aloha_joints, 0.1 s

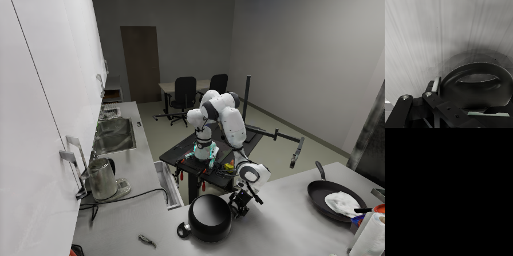R joints 44 43 18 -121 -72 128 158, 311 388 12, 47 -34 -82, 58 81 -1, 83. Camera 1088 642 967, -74 -51 -45, -57 82 0
[0.766, 0.759, 0.321, -2.104, -1.258, 2.242, 2.750, 0.95]

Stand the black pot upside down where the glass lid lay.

[0.766, 0.749, 0.320, -2.110, -1.258, 2.238, 2.745, 0.49]
